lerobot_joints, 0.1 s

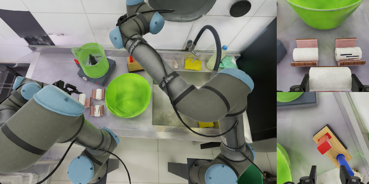R joints -48 -130 -48 -94 91 -24, 651 104 489, -1 1 -100, 91 -42 -1, 40. L joints -33 -99 -119 -89 64 152, 374 425 339, 5 -71 -70, -100 -7 0, 65. Camera 62 56 1223, 39 2 -92, 6 -100 0
{"right_j1.pos": -48.1, "right_j2.pos": -129.5, "right_j3.pos": -47.9, "right_j4.pos": -93.9, "right_j5.pos": 91.1, "right_j6.pos": -23.7, "right_grip.pos": 45, "left_j1.pos": -32.8, "left_j2.pos": -99.3, "left_j3.pos": -119.5, "left_j4.pos": -89.0, "left_j5.pos": 64.5, "left_j6.pos": 151.6, "left_grip.pos": 74}

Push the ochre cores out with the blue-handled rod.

{"right_j1.pos": -50.8, "right_j2.pos": -130.3, "right_j3.pos": -47.3, "right_j4.pos": -94.1, "right_j5.pos": 89.8, "right_j6.pos": -47.2, "right_grip.pos": 46, "left_j1.pos": -32.8, "left_j2.pos": -99.3, "left_j3.pos": -119.5, "left_j4.pos": -89.0, "left_j5.pos": 64.5, "left_j6.pos": 151.6, "left_grip.pos": 28}
